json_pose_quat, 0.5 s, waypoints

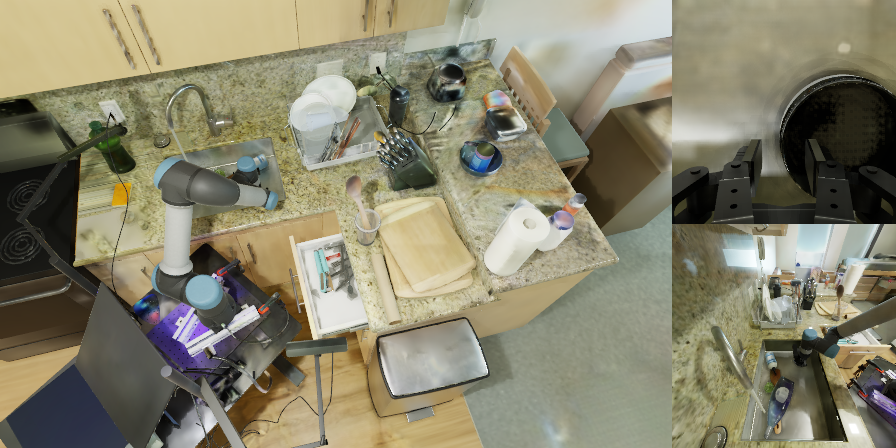R 485 280 -114, -1 -1 -100, 81 -58 0, 30. Camera -133 -725 1592, 39 32 -86, 64 -77 0
{"arm": {"position": [0.485, 0.280, -0.114], "rotation": [0.001, 0.889, 0.457, -0.005], "gripper": 0.030}}

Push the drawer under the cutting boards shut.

{"arm": {"position": [0.473, 0.254, 0.020], "rotation": [0.003, 0.909, 0.416, 0.007], "gripper": 0.000}}
